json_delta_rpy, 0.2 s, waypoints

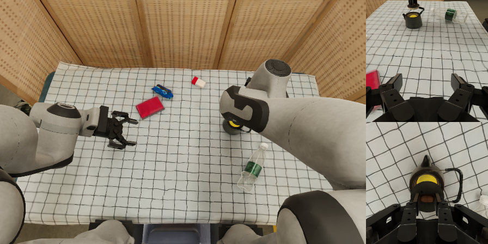R 479 -249 121, 0 3 -100, -41 -91 -3, 24. L 391 175 131, 4 -81 -58, -100 -5 0, 78. Camera 140 -12 874, 38 0 -93, 3 -100 1

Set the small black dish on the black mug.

{"right": {"position": {"x": 8.0, "y": -0.4, "z": -15.2}, "rotation": {"roll": -0.4, "pitch": -0.3, "yaw": -0.3}, "grip": 0.00}, "left": {"position": {"x": -3.6, "y": -0.3, "z": 5.0}, "rotation": {"roll": -0.2, "pitch": 0.0, "yaw": -0.8}}}
